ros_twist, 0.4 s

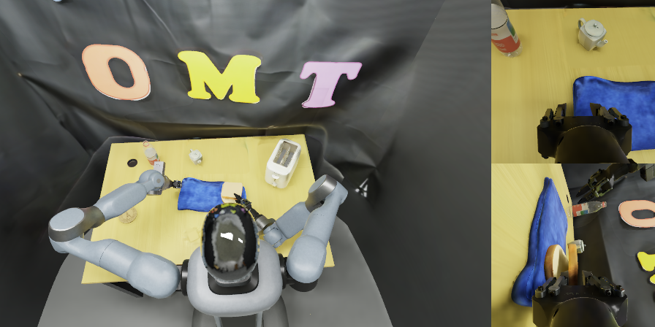R 457 -13 75, 81 56 -18, 24 -4 97, 25. L 529 284 93, 39 -15 -91, -14 -98 10, 46. Camera -174 -22 1406, 53 -4 -85, -6 -100 0

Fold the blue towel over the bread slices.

right_twist: {linear: {x: -0.107, y: 0.001, z: 0.005}, angular: {x: 0.00, y: 0.00, z: -0.01}}
right_gripper: {position: 0.030}
left_twist: {linear: {x: 0.000, y: 0.000, z: 0.000}, angular: {x: 0.00, y: 0.00, z: 0.00}}
left_gripper: {position: 0.047}
